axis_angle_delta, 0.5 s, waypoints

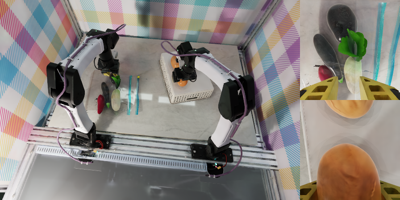R 354 -132 112, 22 6 -97, 28 -96 0, 53. L 321 238 147, 3 0 -100, 7 -100 0, 25. Camera -185 3 860, 47 3 -88, 10 -100 2

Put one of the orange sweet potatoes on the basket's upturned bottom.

right position: 0.1 0.0 0.3; rotation: 0.09 -0.80 -0.59 1.0; gripper: 7.2
left position: 0.0 0.0 0.0; rotation: -0.62 -0.67 -0.42 0.2; gripper: 2.4
